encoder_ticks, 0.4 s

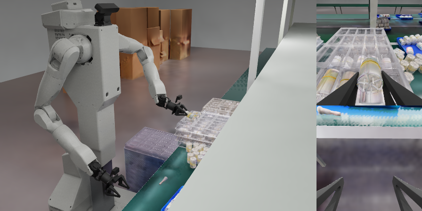R joints 31 -5 0 82 -5 16 -2, 349 -262 -49, 92 -3 -39, -3 -100 1, 89. L joints 1 75 -55 -107 62 -29 -32, 472 402 199, 96 -3 -27, -3 -100 1, 39. Torso joints -179. Base. Camera 1111 -1406 955, -40 85 -34, 90 43 0
2397,1992,2053,2979,1987,2231,2030,89,2061,2905,1426,830,2758,1716,1688,39,-179,0,0,2048

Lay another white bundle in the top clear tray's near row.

2397,1992,2053,2979,1987,2231,2030,89,2061,2904,1426,831,2756,1715,1693,27,-179,0,0,2048
